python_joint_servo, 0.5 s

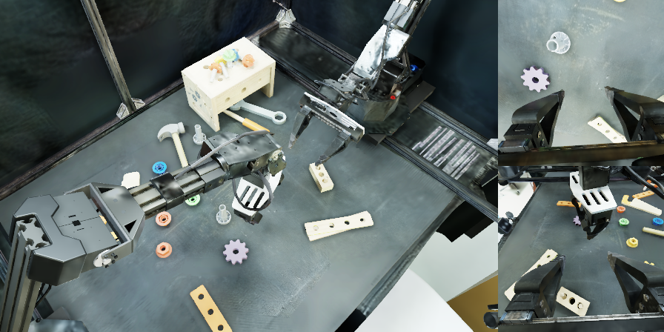R joints 5 -28 79 1 -28 0, -25 -170 122, -8 91 -40, 100 8 -1, 63. L joints -3 35 -18 3 74 -114, -27 -32 56, 6 3 -100, 32 -95 -1, 62. Camera -273 230 765, 40 -38 -84, -69 -73 0
right.servo_j([0.083, -0.490, 1.372, 0.021, -0.484, -0.006])
right.gripper.move(0.063)
left.servo_j([-0.054, 0.613, -0.309, 0.054, 1.294, -1.988])
left.gripper.move(0.062)

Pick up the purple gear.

left.servo_j([-0.102, 0.409, 0.068, 0.057, 1.125, -2.041])
